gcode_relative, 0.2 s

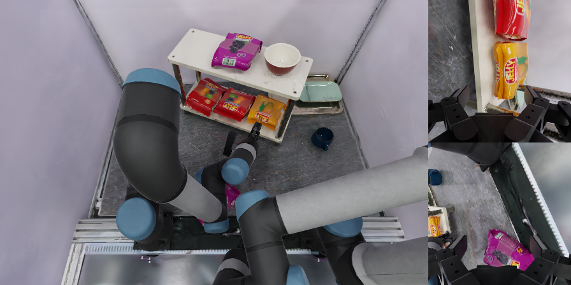R -68 -24 211, 54 -24 -81, -70 41 -59, 85. L 343 -99 138, 79 -36 -50, 45 -23 86, 77. Camera -160 32 947, 50 4 -86, 0 -100 -5

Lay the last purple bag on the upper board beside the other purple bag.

T1 G91 G1 X0.0 Y0.0 Z0.0 A0.0 B0.0 C0.0 S85.0
T2 G91 G1 X-20.0 Y15.1 Z-1.6 A3.6 B3.1 C-14.3 S59.2
